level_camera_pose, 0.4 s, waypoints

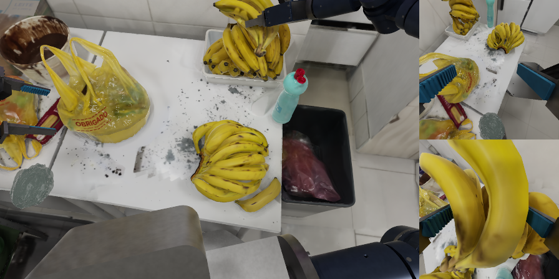R 147 576 646, -60 66 46, 78 34 53, 92. L -331 490 301, 64 72 25, 33 3 -94, 91. Camera 818, 0 90 43, 100 0 0
R537644412440566546578534553092 L417622325564572525533503406091

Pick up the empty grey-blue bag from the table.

R549627403440566546578534553092 L417622325564572525533503406092
